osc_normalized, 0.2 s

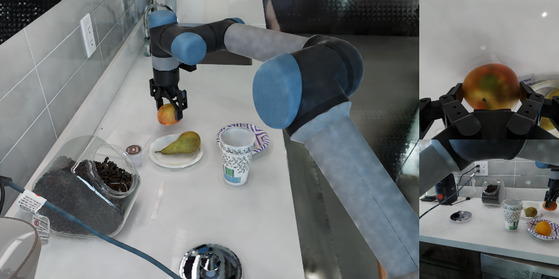R 729 -445 59, -1 1 -100, -88 47 1, 75. Camera 357 480 666, 21 -79 -58, -97 -26 0

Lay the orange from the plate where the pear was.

[-0.134, 0.220, 0.152, -0.003, 0.002, -0.104, 0.17]
